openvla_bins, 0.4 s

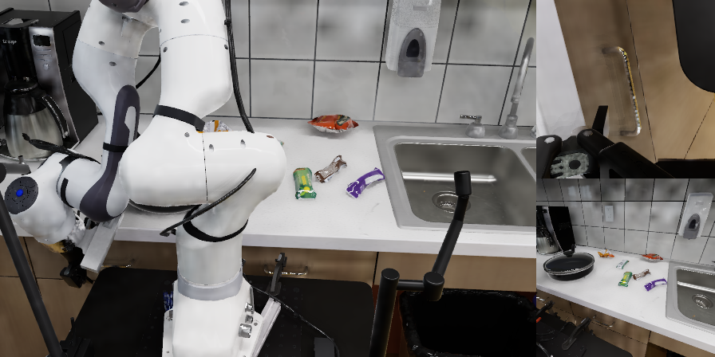R -396 197 1247, 13 50 86, -25 86 -46, 87. Camera 950, 1 -85 -52

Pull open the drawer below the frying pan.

119 137 136 127 125 109 255
